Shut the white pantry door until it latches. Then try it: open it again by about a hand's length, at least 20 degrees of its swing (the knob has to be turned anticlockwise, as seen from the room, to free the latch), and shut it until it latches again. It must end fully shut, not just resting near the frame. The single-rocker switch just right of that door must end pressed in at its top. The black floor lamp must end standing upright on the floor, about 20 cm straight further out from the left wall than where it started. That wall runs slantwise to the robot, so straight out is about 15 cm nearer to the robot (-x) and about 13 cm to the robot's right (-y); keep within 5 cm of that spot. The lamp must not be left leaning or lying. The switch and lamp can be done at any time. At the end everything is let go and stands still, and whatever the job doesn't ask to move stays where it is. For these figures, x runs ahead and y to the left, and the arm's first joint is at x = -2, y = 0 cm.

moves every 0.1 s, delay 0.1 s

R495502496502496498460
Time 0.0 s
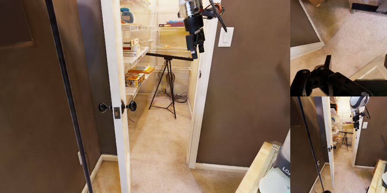C523 R557532429529596501445517418089e596443327

R490504492503492496460
R480507484507484491460
R473510477510477489460
R467511471512472486460
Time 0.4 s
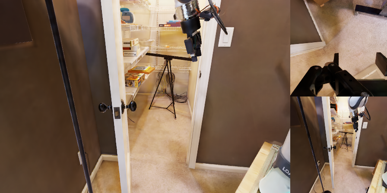C523 R554534427533594506454522414061e596443326

R465511467514470486460
R465511466515469486460
R466511467515469486464
R467511467515468486473
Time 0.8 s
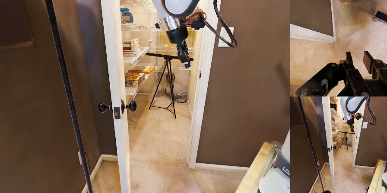C523 R542538418543586528486537408022e596443321

R466511468514468486483
R465511469514468486493
R464510470514468485500
R463510471514468485500
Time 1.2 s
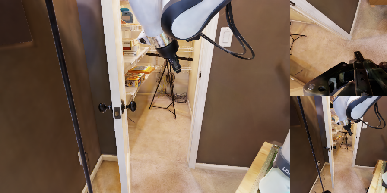C523 R530543407543573553523548415000e596443317

R461511471514468486500
R459512472513469486500
R458514473512469485500
R457514473512469485500
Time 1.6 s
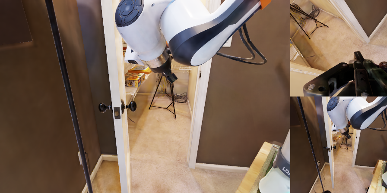C523 R519546398532558575557552436000e594444316

R456515473512469485500
R455515473512469485500
R454514473513469485500
R454513474513469484500
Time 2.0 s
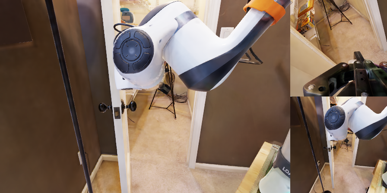C523 R506550389513544589582546465000e588444317

R454512474513470484500
R453510476514470484500
R452509477514470483500
R450508481514469482500
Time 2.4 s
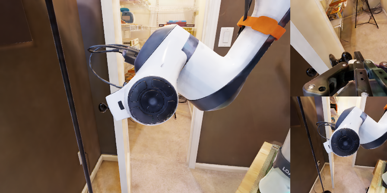C523 R492554381488533594594535500000e581445319

R449508484514470482500
R447507491514470482500
R446507496514470483500
R445507507512474485500
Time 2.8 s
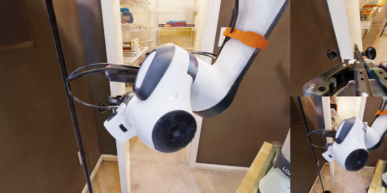C523 R478556376462524590592517534000e575446323

R445508517509479487500
R447508529505487490500
R449508537502493494500
R456507538500497496500
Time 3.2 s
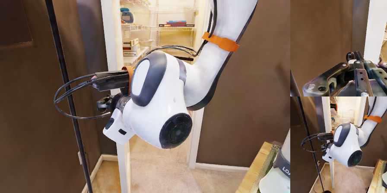C523 R464557380446519582584502554000e569448329

R462507536499499497500
R471507528498499497500
R477506522
R484504514
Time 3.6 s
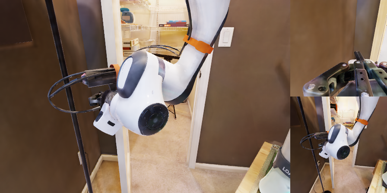C523 R456558389446519582584501555000e563451335

R489503508
R492502504
R493501503
R493501503
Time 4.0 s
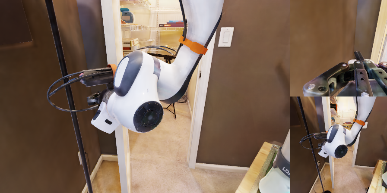C523 R454559391446520582584501555000e562452337

R493500503
R494500503
R496501503
R498501502
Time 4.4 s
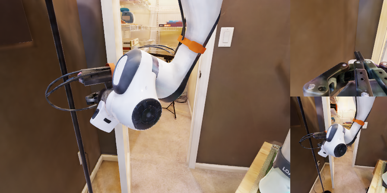C523 R452558392446521581583500556000e562452337

hold
hold
hold
hold
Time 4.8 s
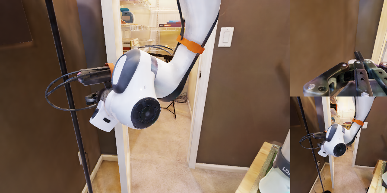C523 R452559392446522581583500556000e561453338

hold
R505500506
R509501513
R514501518
R518502521
R520501515
R521500508
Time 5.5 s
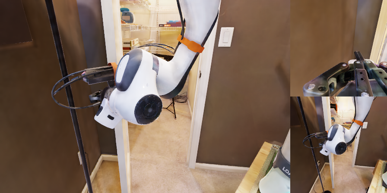C523 R454560398446522581583498556000e562453339

R521498502499502503500
R523496501500503503500
R527494503500505503500
R532493505500506503500
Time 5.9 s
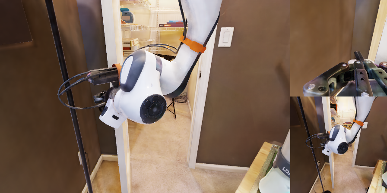C523 R457561399446523581583498556000e563452339

R541492508501509503500
R551491511501512503500
R565491516502516503500
R575491520502519503500
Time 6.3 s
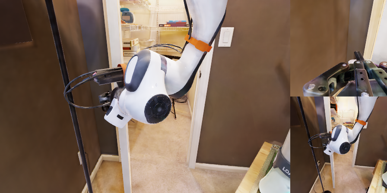C523 R463562400450524583586498552000e565451338

R587490527503521503500
R595490532504523503500
R603489541504525503500
R608489548504526503500
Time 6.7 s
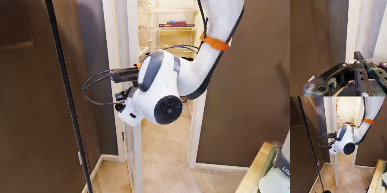C523 R481562405464524590593498538000e570449335

R612489559504527503500
R614488566505528503500
R613487572505527503500
R608487574505525503500
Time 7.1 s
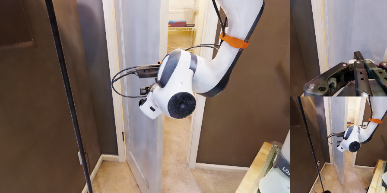C523 R509563420485523596599497516000e576447334

R599487578505522503500
R593490578504519503500
R585493578503516503500
R578497580502514503500
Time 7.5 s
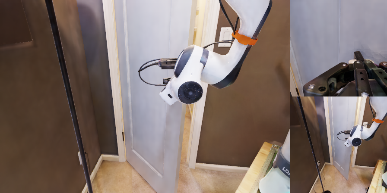C523 R538560443506519598600497494000e581446338

R569501584501512503500
R563503589501510503500
R556505594501508503500
R551506598501507503500
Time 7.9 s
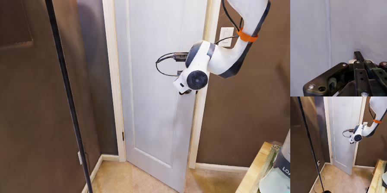C523 R560558467518518597598498483000e583449348

R544507598501505503500
R538508596501504503500
R528509589500502503500
R520509582
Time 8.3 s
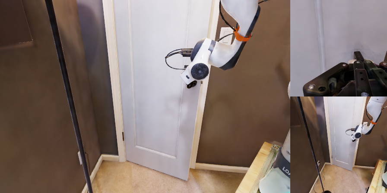C523 R575557494523518596597497477000e582455362

R512509572
R507507565501499503500
R503507554
R501506547
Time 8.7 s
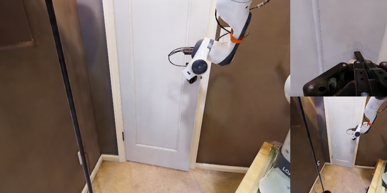C523 R581558512523518596597498477000e582463373

R499505537
R498503530
R498502523
R497502518
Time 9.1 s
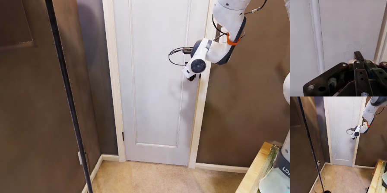C523 R582559524523518596597498477000e581469380

R497501515
R497501513
R498501513
R498501512
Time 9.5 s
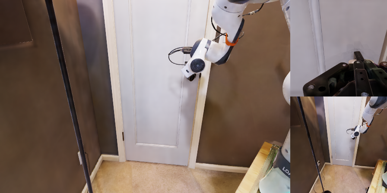C523 R582560527522518596597499477000e581471382

R498501512
R499500513
R499500513
R499499513
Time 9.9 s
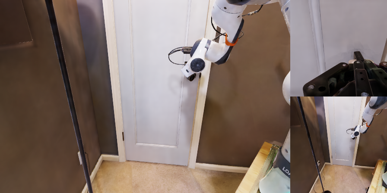C523 R582560528522519596597499478000e582472383

R499499513
R499499513
R499499513
R499499513
R499499513
R499499513
R499500500
R499502487502501502500
R498508465506500508540
R496514444510498513540
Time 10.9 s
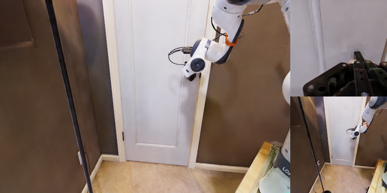C523 R582561527522519596598499478002e582472382

R492525433514497518540
R487533429516497521540
R484540448516497522540
R482545469516496521540
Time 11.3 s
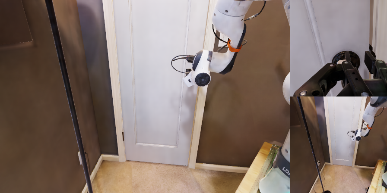C523 R582572513518512598597515481035e581471381

R486536499514497519540
R491529522513497516530e483541527
R495516534509498512522e484537522
R495505539507498508513
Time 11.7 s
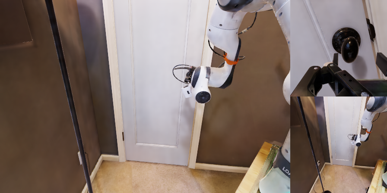C523 R580584510514505599594531485072e578478386

R494499533506498505500
R493499525504499504500
R493500516502499504500e488512503
R494500509501499504500e489507501
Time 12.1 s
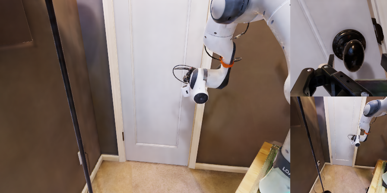C523 R580585519513501599593534487080e576484390

R494500505501499504500
R494499502501499504500
R495500501501500504500
R495500501501500504500
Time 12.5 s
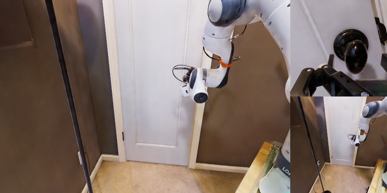C523 R580585521513501599593534488080e575485390

R496500501501500503500
R497500500
hold
hold
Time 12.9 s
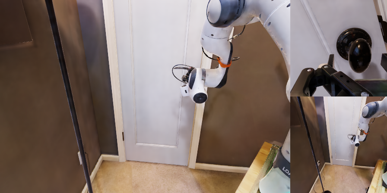C523 R578585521512500599592537489080e574486390

hold
hold
hold
hold
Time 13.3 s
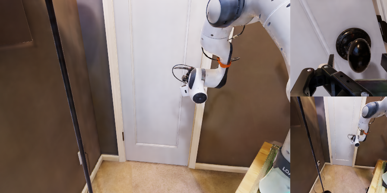C523 R579585521512500599592537488080e573486390

hold
R501494499500500500477
R502489498500500500477
R502489498500500500460
R501490498500500500460e492493493
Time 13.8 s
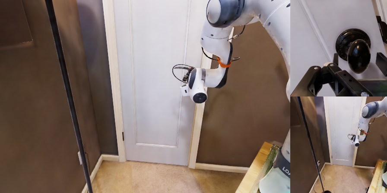C523 R579584521513500599592537488062e573486390

R500491498500500500460e490495493
R499493497499500500460
R498496497499500501462
R499496498499500501465
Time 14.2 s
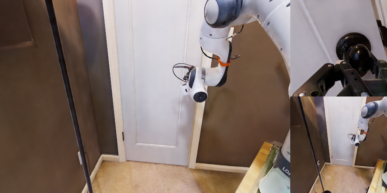C523 R579583521513500599592537488036e571486389

R499498497497500485465e485500494
R499499496495500469465e476503492
R499499496493500451490
R499499496492500440490
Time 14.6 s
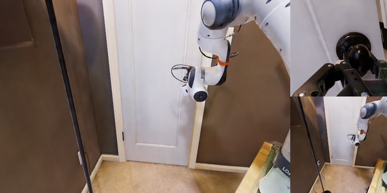C523 R579583521512501599597522488036e568486388

R499499496492500440490
R499499496492500443490
R498498492495501461490
R497498489497501476490e482501490
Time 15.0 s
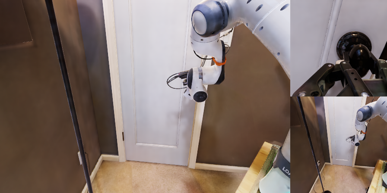C523 R580583521513501599595472488036e560489386

R495498481498503487490e484495487
R493498475499504492490
R490499464500507497490
R488499455500508500490
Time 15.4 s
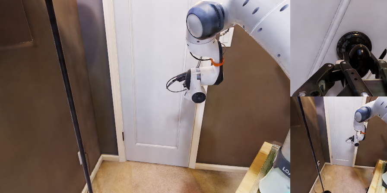C523 R579583517517501599589456486036e555489383

R483499442503510510490
R478499432505512520490
R473499424508513528490
R469500420510513533490
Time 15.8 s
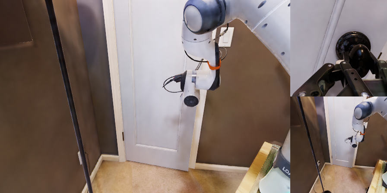C523 R576583505528500596591469473036e551485377

R465500421512512533490
R463500423513512533490
R464500432513510529490
R465500440513508526490
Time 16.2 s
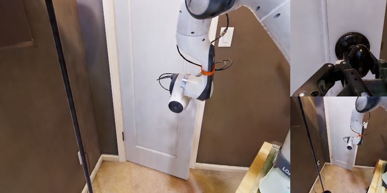C523 R568583485544500590590505456036e549478370

R470500452511506521490
R473501461510504517490
R479501471507502512490
R483501479505500508490
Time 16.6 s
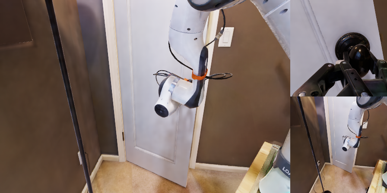C523 R561583472553500585580531450036e547476365

R488501486503499504490
R491501490501498501490
R492501493501497501490
R493501494501497501490
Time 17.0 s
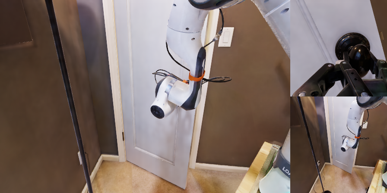C523 R559583469555500584578536449036e546476364

R493501494501497501490
R493501494501497501490
R493501494501497501490
R493501494501497501490
R496501499501496501490
R500501504501495501490
R505501513501492501490
R511500522501490501490
R518500535501487501490
R523500543500486501490
R525500551500485500490
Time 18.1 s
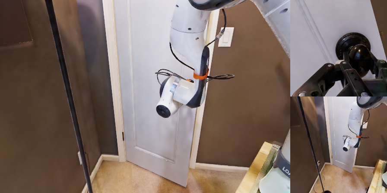C523 R562583475549500587581537455036e548476366

R526500554500485500490
R524499557501485500490
R523499558501485500490
R521499560501485500490
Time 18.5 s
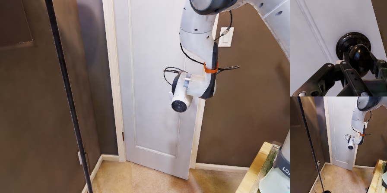C523 R570583490536501593586537466036e553477372

R520499561501485500490
R517499559501486499490
R515499556502487499490
R512499548502489499490
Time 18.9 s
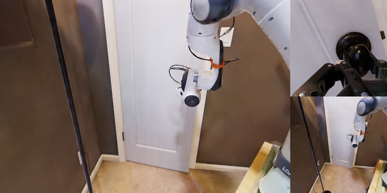C523 R576583506524502597590537478036e557482379

R509498542502491500490
R507499534501492500490
R505499528501493500490
R504499523501495500490
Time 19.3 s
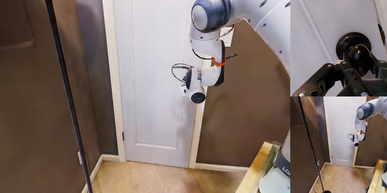C523 R579583517516501599592537485036e559486384

R503499519501495500490e499512506
R502499517500496500490e497512505
R502499516500496500490
R502499515500496500490
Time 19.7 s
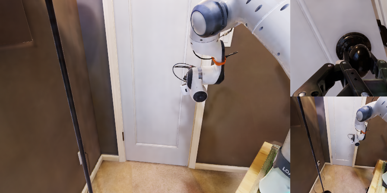C523 R579583521513500599592537488036e560489386

R502499515500496500490
R502499515500496500490e498510504
R502499515501496500490e498511505
R500499505501499500490
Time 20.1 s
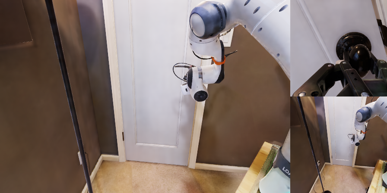C523 R579583522512501599592538489036e559490386

R499499495501501499490
R498499489501503499490
R497499484501504499490
R497499484501503499490
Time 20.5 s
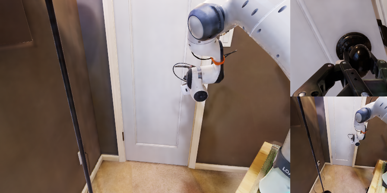C523 R579583522512501599592538488036e557490385

R497499484
R497499484
R497499484
R497499484
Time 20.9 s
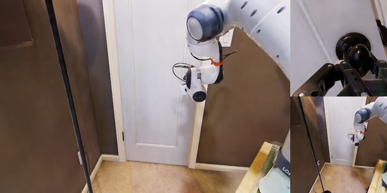C523 R579583522514500599592538487036e556491385

R497499484
R497499484
R497499484
R497499488500501499519
R498499492500501499519
R498499491500501499519
R499499491500501499512
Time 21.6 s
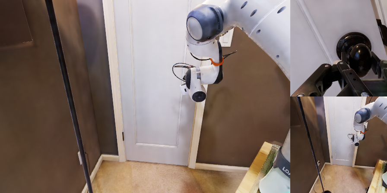C523 R579583521514500599591538487047e556491385

R503496482
R505492472
R511477457499503496500e497463474
R516463445499504494500e500448463
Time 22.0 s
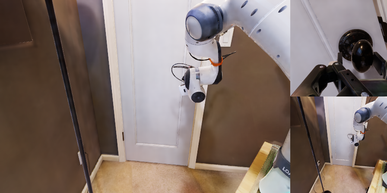C523 R578583519514501599591538487055e555489383

R526444442498507491500
R535432442497510489500
R544424451496512488460
R550423459494513487460
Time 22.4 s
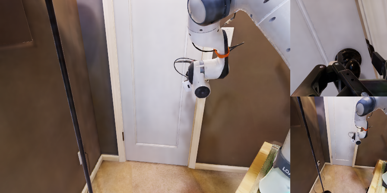C523 R583569509520499598593531482053e554477373

R553425469493513487460
R554427477492512488460
R553430484492512488468
R552432489492512488478
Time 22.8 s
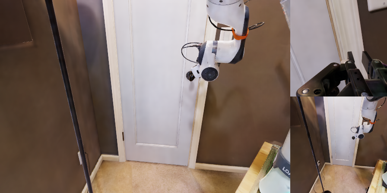C523 R597548504531498595593520470022e563463364

R550436495492512487488
R548438502492511487500
R542446512493507490500
R538453519494505493500
